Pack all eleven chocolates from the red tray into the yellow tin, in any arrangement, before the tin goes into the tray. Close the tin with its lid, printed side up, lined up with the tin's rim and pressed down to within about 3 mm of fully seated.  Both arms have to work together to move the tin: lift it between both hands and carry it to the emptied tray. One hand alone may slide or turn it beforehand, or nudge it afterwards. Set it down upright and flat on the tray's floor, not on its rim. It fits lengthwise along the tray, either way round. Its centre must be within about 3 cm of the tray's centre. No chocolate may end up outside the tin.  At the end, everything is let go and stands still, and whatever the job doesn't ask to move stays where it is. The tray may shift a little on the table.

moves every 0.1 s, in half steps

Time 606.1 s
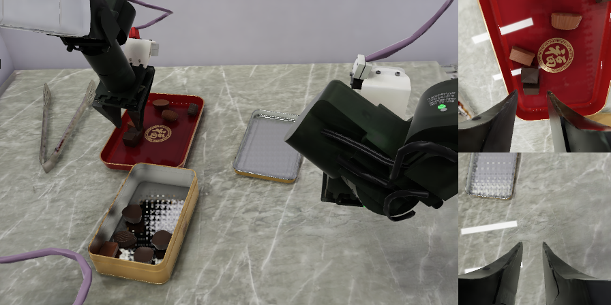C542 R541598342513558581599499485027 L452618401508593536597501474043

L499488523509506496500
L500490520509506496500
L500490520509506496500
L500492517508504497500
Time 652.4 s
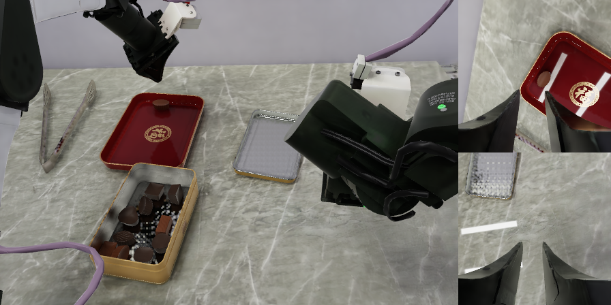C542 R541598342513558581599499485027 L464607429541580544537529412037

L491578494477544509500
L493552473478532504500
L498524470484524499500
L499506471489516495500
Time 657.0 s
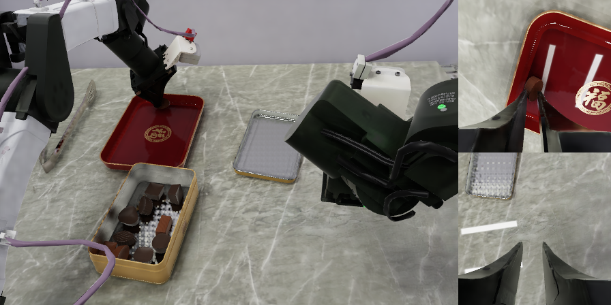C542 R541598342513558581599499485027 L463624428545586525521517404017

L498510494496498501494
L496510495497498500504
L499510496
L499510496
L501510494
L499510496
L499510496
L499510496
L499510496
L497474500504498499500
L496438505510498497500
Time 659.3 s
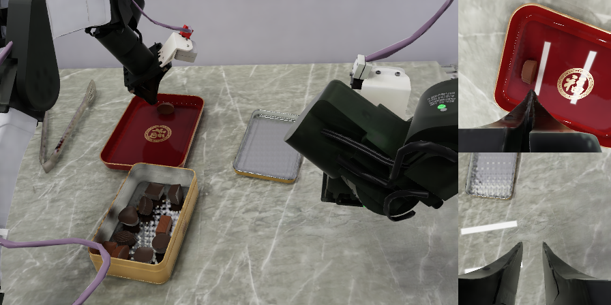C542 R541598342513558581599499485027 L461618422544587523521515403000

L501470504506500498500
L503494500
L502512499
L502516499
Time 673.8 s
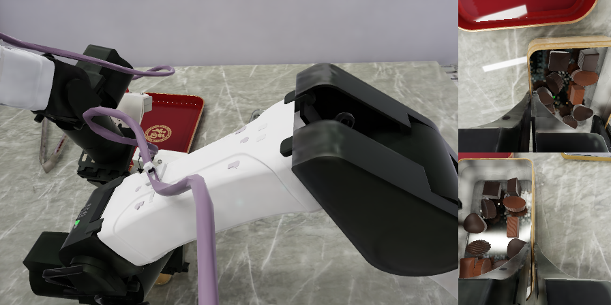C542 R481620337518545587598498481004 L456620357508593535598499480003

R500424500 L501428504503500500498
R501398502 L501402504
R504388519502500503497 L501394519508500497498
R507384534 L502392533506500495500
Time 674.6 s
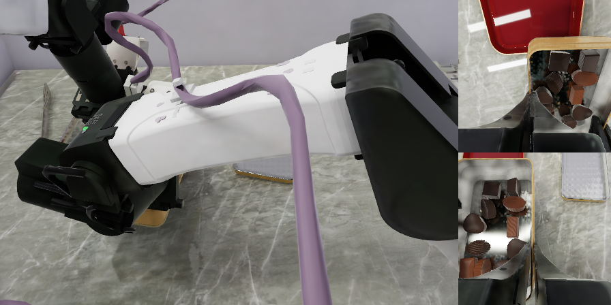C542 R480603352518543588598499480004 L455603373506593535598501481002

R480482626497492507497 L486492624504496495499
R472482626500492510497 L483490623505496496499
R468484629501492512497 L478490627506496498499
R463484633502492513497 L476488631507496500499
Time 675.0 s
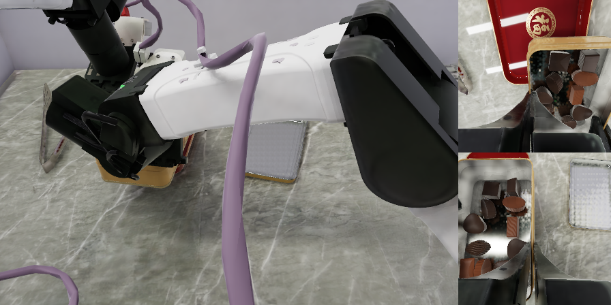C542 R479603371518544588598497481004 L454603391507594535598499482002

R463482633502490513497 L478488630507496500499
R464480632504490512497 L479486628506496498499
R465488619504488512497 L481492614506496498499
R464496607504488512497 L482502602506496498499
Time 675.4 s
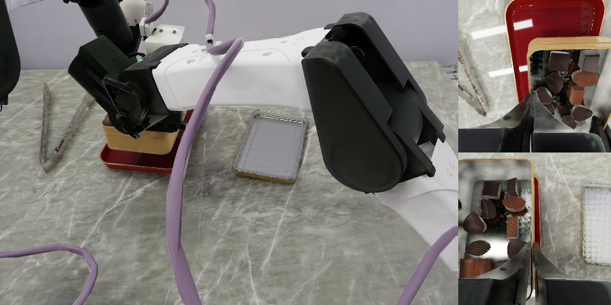C542 R477603390517544588598499482004 L452603410506593536599501483002

R467528571501488512497 L485534568505496496499
R468556545501490512497 L489560543
R477568519500492510497 L492570520
R486572508499494506497 L497572512503500498499
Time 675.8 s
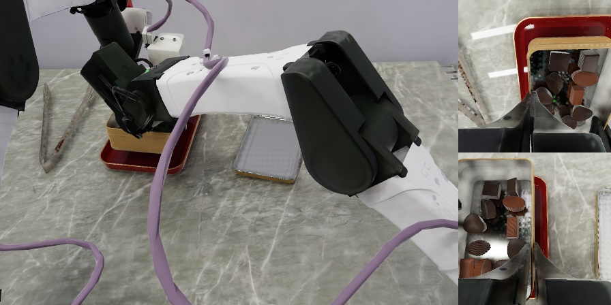C542 R475612396515544588599499484004 L450611416505593536599501485002

R494566502498496504497 L501564509502500499499
R500556500496496501497 L500552507
R501538502 L501534509
R500526503 L501520509
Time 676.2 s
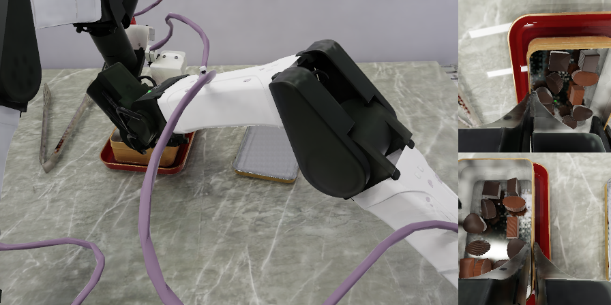C542 R475618396515545588599498485004 L450618416505594535599500485002

R500516503 L501510509
R500514503 L501508509
R500514503 L501508509
R500514503 L501508509
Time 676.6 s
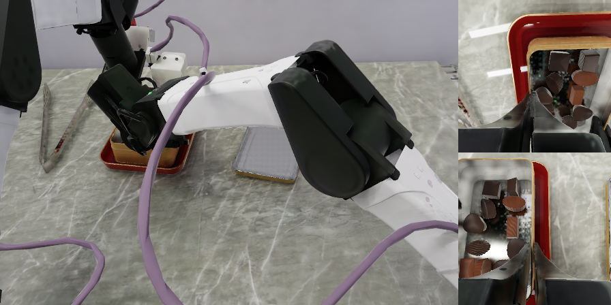C542 R475619396514545588599498485004 L450619416505594535599500485002

R500512503 L501504509
R498506504 L501500509
R498506501 L500500507
R499506498 L499500506
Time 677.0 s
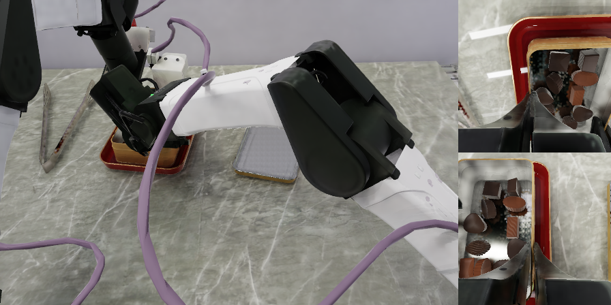C542 R475619397514545588599498485004 L450620416505593536599500485002

R498506497
R498506497
R498506497
R496476501505500504523 L498492497500500500525
R494446505509502506523 L495484494498500501525
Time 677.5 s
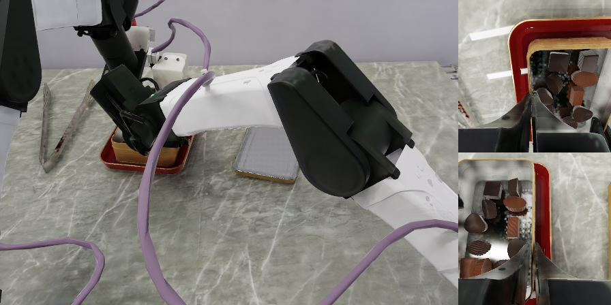C542 R475620397513545588599499486015 L450619417505593537599500485014

R494448505509502506521 L496484491497500502522
R495442506511502505500 L496486484494500502500
R495426506512502506500 L496470484497500502500
R496410505513502508500 L497456482500500500500
R501366502518502514500 L499412481509500499500
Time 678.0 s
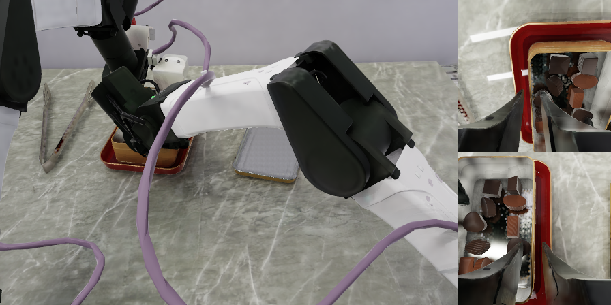C542 R475620397513545588599499486027 L450619417505592538599500486026

R506320501522504521500 L500370480516500498500
R548312502531492509500 L524368475519502496500
R590320504538480495500 L551386471518504497500
R638362504540474476500 L574428459510504497500
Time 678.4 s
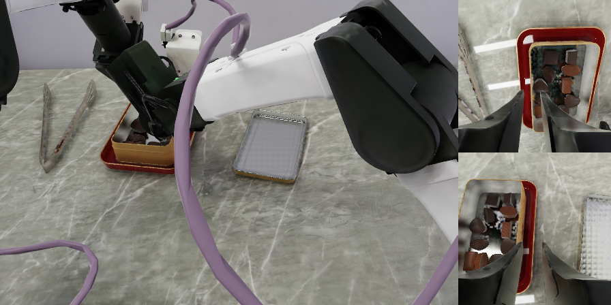C542 R486606394509540591600498491027 L451604417507587548599500485026

R646382518543472471500 L592466453503506498500
R606398524542456462519 L603486451
R567406521539442452519 L598484454502504499500
R534402517535428443514 L590472460
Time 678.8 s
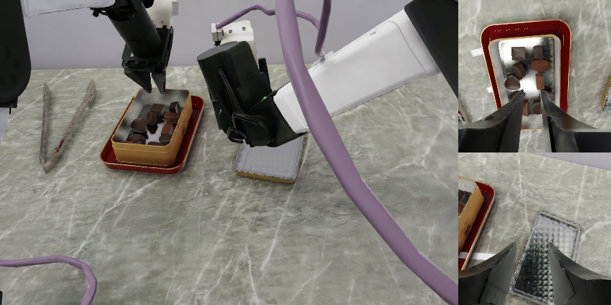C542 R509603396499531595597476509045 L467605412510587547598499480026

R525402514536420437500 L588470461506500498500
R534402510535416433500 L589466463508500497500
R547404510536416430500 L589468463508502497500
R555410512543418430500 L586476462508502497500
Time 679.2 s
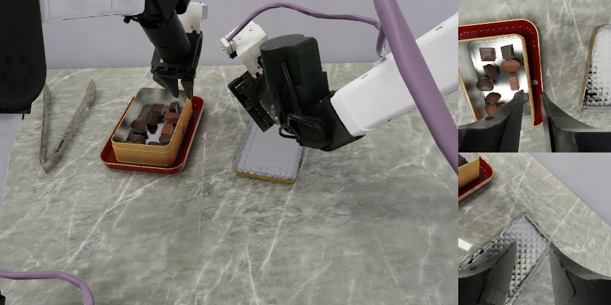C542 R519599396473531591575448540045 L481605408513586549597499477026

R553416509550420429500 L585484464506502498500
R547424503564420432500 L585494464506500498500
R543428498575422433500 L583500465506500498500
R542424500583422438500 L591532466504500499500
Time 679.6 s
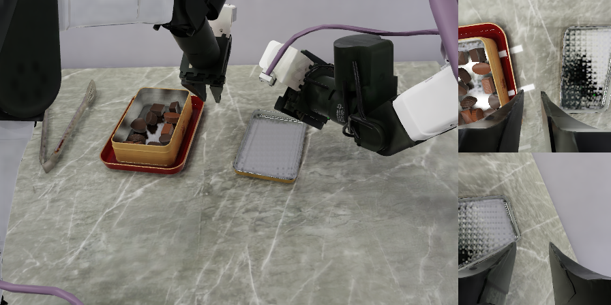C542 R534598396453529583539422549045 L494605404516583553597497474026

R540414501590422440500 L599564466504502499500
R534416500589420446500 L585576474
R529426492586418448500 L565582478500500503500
R513450483570426457500 L534556485
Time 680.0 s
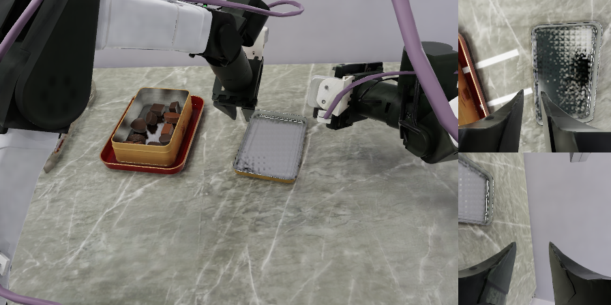C542 R546594397433519572505405530045 L507615400519582554596497471026

R496476478553434464500 L511526495
R479488478534452475500 L502506496
R470490482524466485500 L498504494
R473486490516480491500 L496506491496496505500
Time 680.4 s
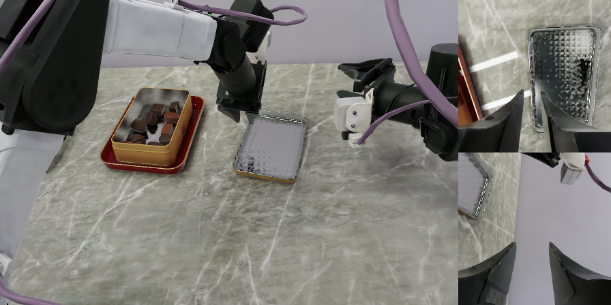C542 R547593395422516560490402514045 L509616401520581556596496472026

R480488497511488495500 L496508488496498505500
R486490501508492497500 L496508488495498504500
R488492504506494498500 L498508487495500504500
R491492504504496499500 L498508487495500504500
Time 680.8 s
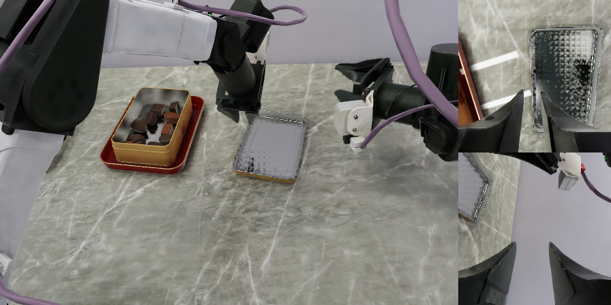C542 R546592394420516557489401512045 L508616401518581556596497473026

R492492506 L499506488
R493490507 L499504491
R495488506 L499504496
R497490507
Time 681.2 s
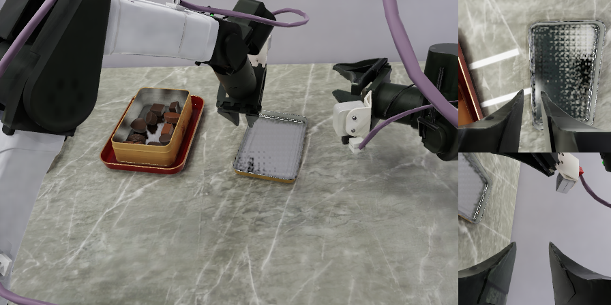C542 R545592394419516557488401511045 L508617400517582554596497473026

R499492506
R500496503
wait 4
L500514503498500501500
L500530503495498504500
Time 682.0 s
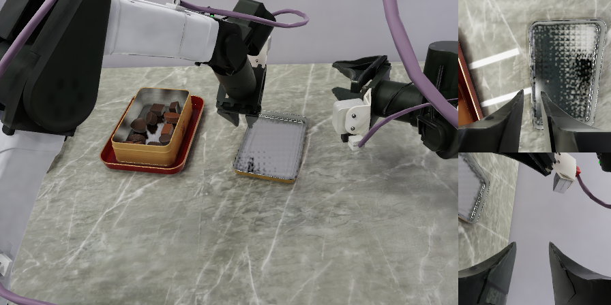C542 R545591395419515557488401510045 L508617400517582554596498473026

L500544503494498505500
L500552503494498505500
L502542506495498504500
L504526509498498501500
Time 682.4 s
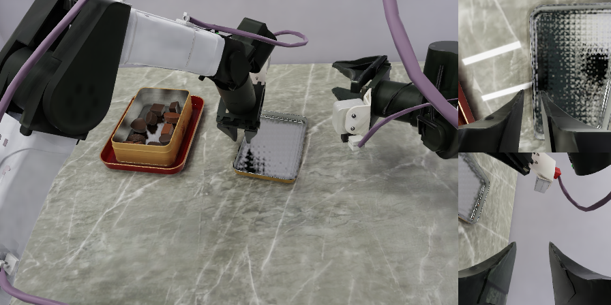C542 R545591395419515557488401510045 L507626398514586549596500474026

L507512513
L508504514502500499500
L508498514
L508498514
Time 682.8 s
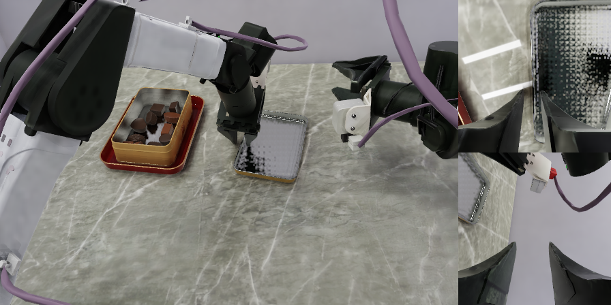C542 R545591395419515557488401510045 L507628398513586549596500474026

L507498513
L507498513
L507498513502500499474
L505498511502500499474
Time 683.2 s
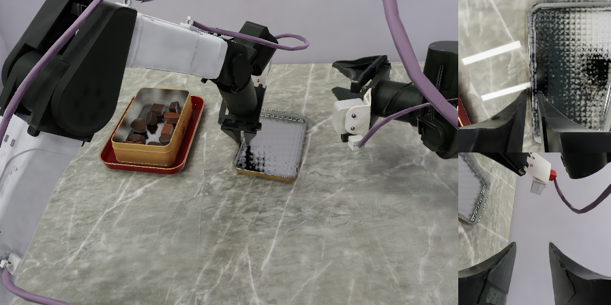C542 R545591395419515557488401510045 L508627400514586550596500474009

L502500506502500499483
hold
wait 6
L502474499
L503448498
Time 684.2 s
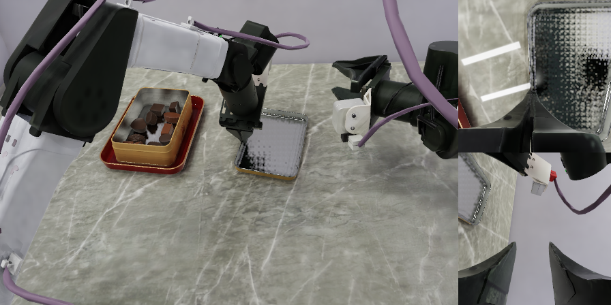C542 R545591395419515557489401510045 L508627400514586550597500474001

L503396498500516493499
L500346497499530488499
L468318511502550482499
L433296526506560474499
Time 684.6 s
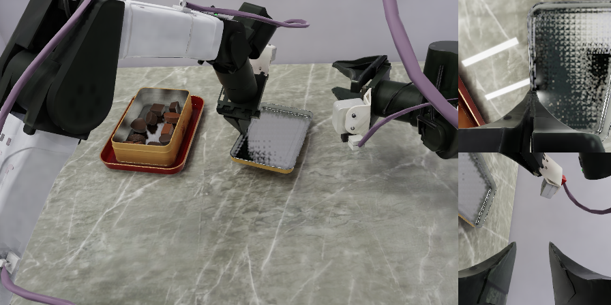C542 R545591395419515557489401510045 L507618399521588543592496462002

R476502495499496498500 L390316540507562473499
R452502488499490498500 L371352544508560474499
R404504476500480500500 L398398527506554481499
R371506468500474500500 L436432504502550486499
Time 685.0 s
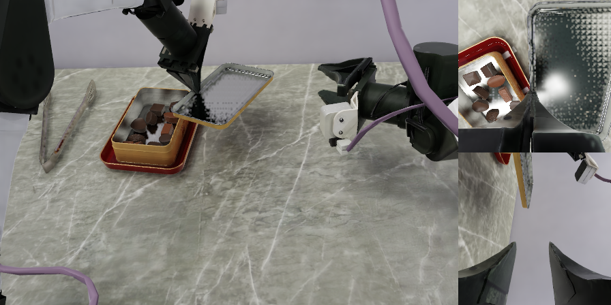C542 R536592392415516551487401510045 L484603409536585539584489447002

R358506467500472500500 L483442487503540488499
R360500470503474500500 L516448481505532489499
R396494482503482500500 L522458482505522489499
R427492491503488500500 L518460487504514492499
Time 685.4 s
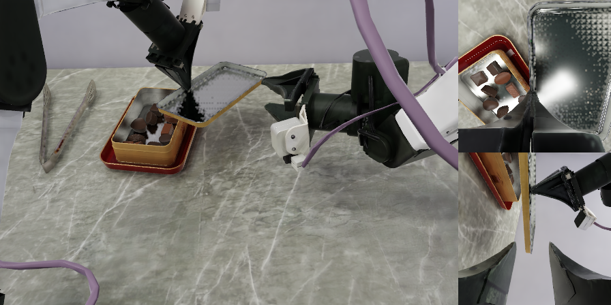C542 R513594385408516536486401508045 L482601408542584534577487438002

R467492502 L517458490506510491499
R490494507 L516458491504508492499
R500496507 L514458492504508492499
R502500506 L512460496505506494499
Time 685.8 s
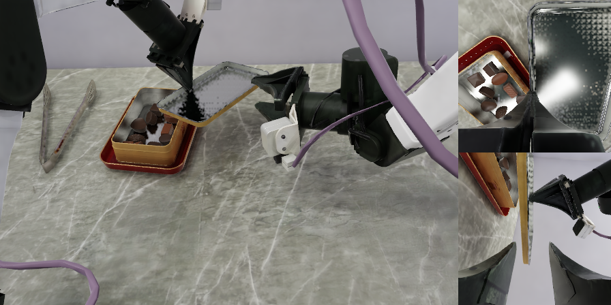C542 R510593385408516535486401506045 L483600407544584532575485435002

R501500504 L509466499506504495499
R501500504 L506474498505502496499
R501500504 L502484499
L500496500
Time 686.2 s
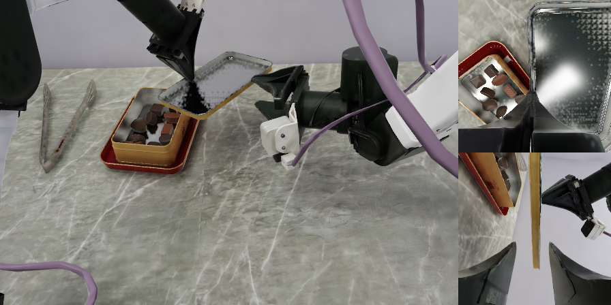C542 R510592386408515535486401506045 L484595407547582534573485434002

L498504501
R503504500 L498508501
R503504500 L498508501
L498508501
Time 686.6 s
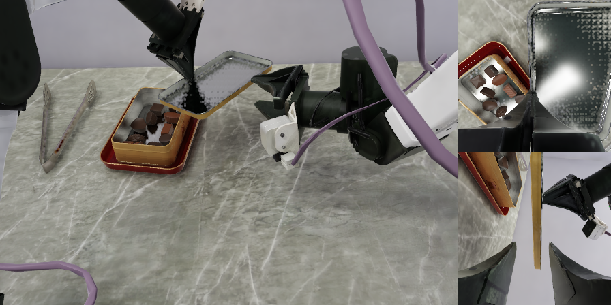C542 R510593386408516535486401507045 L484595407547581534573485434002

L498508501
L498508501
L498508501
L498508501
L498508501
L498506501
L498506501
L498506501
L498506501
L498506501
L498506501
L498506501
L498506501
R485492503503502500495 L498506501
R472486505502502499495 L498506501
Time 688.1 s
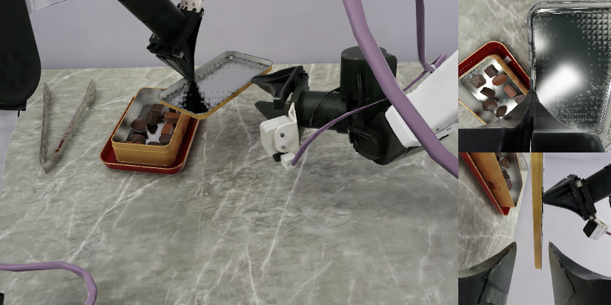C542 R510592386408516536486401507043 L484595407547581534573485434002

R462490513 L498506501
R452500512 L498506501
R458512513 L498506501
R465522513494502499500 L498506501
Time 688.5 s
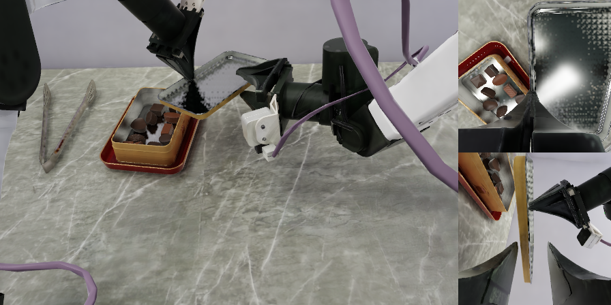C542 R503590388408515536486401505041 L484595407547582534573486434002

R479520508494502499500 L500506500
R485512503 L500506500
R493506500 L500506500
R494502499 L500506500
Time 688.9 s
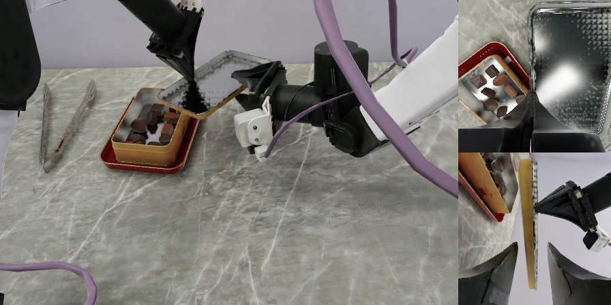C542 R502592389408516537486401506041 L484595407547581534573486434002

R493502497500500500460 L500506500
R493502497500500500460 L500506500
R493502497500500500474
R493500497500498500487
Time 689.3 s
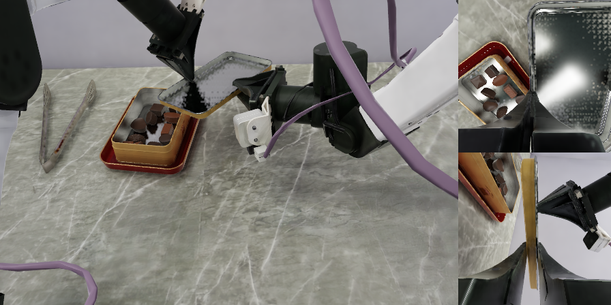C542 R502593389408516537485401507015 L484595407547582534574486434002

R496498498500498500487
R496498498502498499487
R496498498
R496496498
R496498498
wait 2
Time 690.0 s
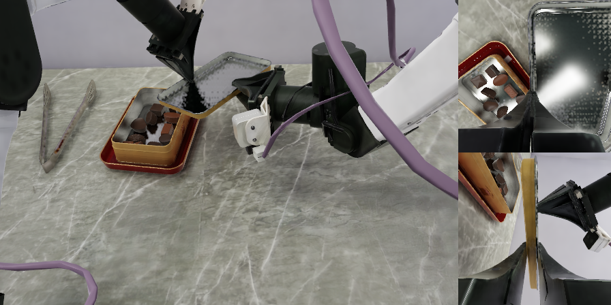C542 R502593390409517537485401508015 L484596407546582534574486434002

hold
R503500500 L497498500500500500535
R506504501502500499490 L494498499500500500535
R506504501 L490474500500500500530
R510502503 L487450499
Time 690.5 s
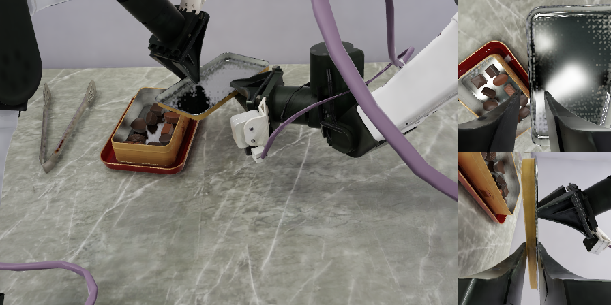C542 R501593389408517536485401508015 L484595407546582534574486434036

R511502505 L462408503503502500494
R511502505 L439374504507504500494
R511502505 L390392498516514498484
R511502505 L343430490520520498488
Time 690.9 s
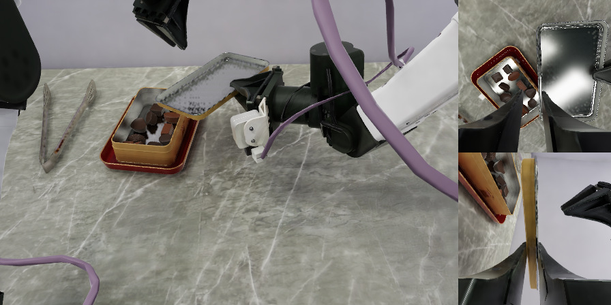C542 R501593389408517536485401507015 L476580410548579539572490432024

R513492501483506507490 L326480480520526500491
R514482495466508515490 L332482483526528498500
R513462488428516530490 L387468493534530495500
R516436481398522544490 L430462499534530495500
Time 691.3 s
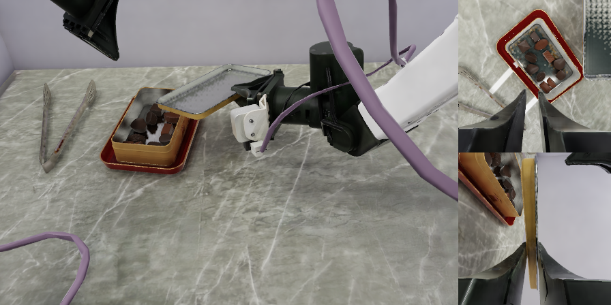C542 R502594388409519536490404525015 L449584409548578539569493428019

R515414479379528555490 L476460498528526495500
R514408485370532562490 L500460497521520495500
R511434487361534563490 L504462495515514494500
R509466489351532563490 L504462492514510495500
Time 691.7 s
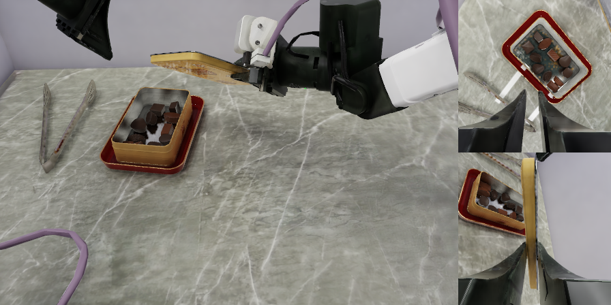C542 R502581386409515538518432571015 L447584409552576539564497423019

R509486491346532564490 L504462492512508496500
R504486495346532564490 L504462492511506495500
R496486501350534566490 L501464492509504496500
R486490505352532568490 L501474494508504497500
